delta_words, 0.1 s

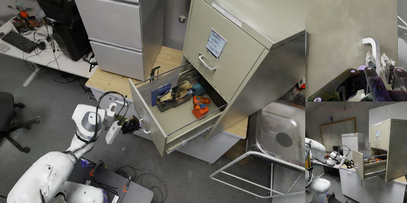R -66 878 392, 86 51 -1, -49 82 -29, 12. Camera 1102, -1 84 54, 100 1 0

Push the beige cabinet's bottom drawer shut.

R right 39 down 5 away 28 tipaway 2 ccw 1 tipright 1 close 12
